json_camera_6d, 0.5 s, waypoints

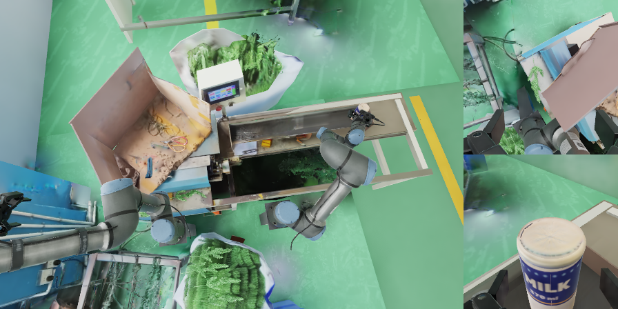R 830 -268 1541, 45 -58 68, 86 49 -15, 88. L -755 207 870, 4 11 99, 32 -94 9, 87. Camera 1447, 0 -30 -95
{"right": {"position": [0.830, -0.268, 1.541], "rotation": [0.251, -0.652, -0.716, 0.857, 0.494, -0.149], "gripper": 0.088}, "left": {"position": [-0.755, 0.207, 0.870], "rotation": [-0.946, -0.317, 0.072, 0.323, -0.942, 0.087], "gripper": 0.087}}

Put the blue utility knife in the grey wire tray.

{"right": {"position": [0.791, -0.235, 1.423], "rotation": [0.247, -0.647, -0.721, 0.852, 0.500, -0.157], "gripper": 0.087}, "left": {"position": [-0.755, 0.207, 0.871], "rotation": [-0.943, -0.324, 0.073, 0.329, -0.941, 0.083], "gripper": 0.087}}
